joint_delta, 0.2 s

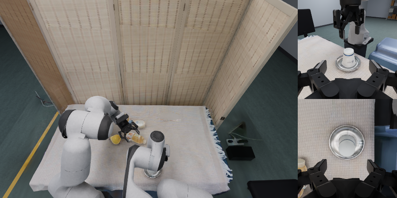R joints -15 -67 61 -173 60 110 38, 225 -105 169, 1 3 -100, -100 5 -1, 80. L joints -24 28 20 -118 -52 78 113, 374 27 179, -67 -68 -30, -71 71 0, 85. Camera -125 -69 1141, 67 0 -74, 3 -100 3

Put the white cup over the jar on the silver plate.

R483506499513476493497501 L500500500500500500500501
